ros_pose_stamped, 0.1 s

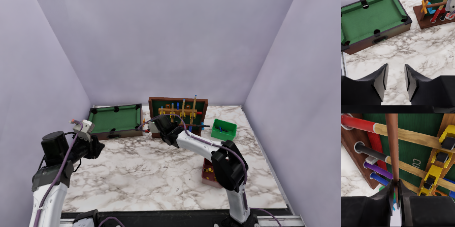R 462 -47 151, 83 -4 -55, 55 -6 83, 10. L 282 302 243, 86 -28 -43, -31 -95 0, 31. Camera -96 -5 840, 68 -2 -73, -2 -100 1
right_pose: {position: {x: 0.4625, y: -0.0470, z: 0.1509}, orientation: {x: 0.648, y: 0.597, z: 0.331, w: 0.338}}
right_gripper: {position: 0.0096}
left_pose: {position: {x: 0.2823, y: 0.3020, z: 0.2427}, orientation: {x: 0.835, y: -0.131, z: 0.528, w: 0.083}}
left_gripper: {position: 0.0310}

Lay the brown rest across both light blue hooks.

right_pose: {position: {x: 0.4596, y: -0.0493, z: 0.1366}, orientation: {x: 0.648, y: 0.603, z: 0.320, w: 0.337}}
right_gripper: {position: 0.0000}
left_pose: {position: {x: 0.2825, y: 0.3022, z: 0.2429}, orientation: {x: 0.835, y: -0.131, z: 0.528, w: 0.083}}
left_gripper: {position: 0.0319}
